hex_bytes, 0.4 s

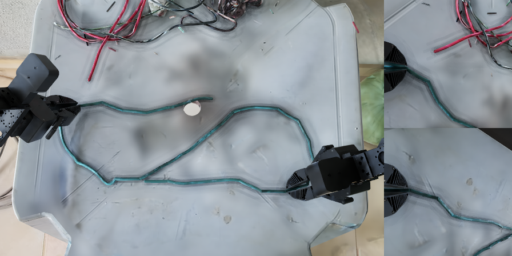R 203 842 89, -49 86 -14, -28 0 96, 5. L -234 842 245, 38 86 34, 67 0 -75, 5. Camera 867, 1 97 24, 100 -1 0

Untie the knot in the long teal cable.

6EE81D7898BA7F66EEFFF73F79B7B68BB7FC6C4FFF
